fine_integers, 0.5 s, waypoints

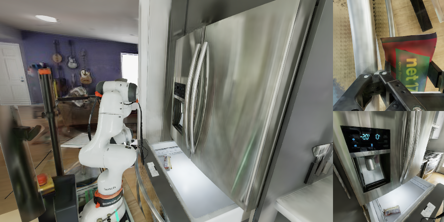R 220 341 -136, 16 -26 -95, -89 38 -25, 55. Camera -109 -624 600, 54 80 -26, 84 -54 7
21953,34082,-13593,16823,-25972,4783,5523

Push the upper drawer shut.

32391,32224,-13692,16794,-26085,5191,1541
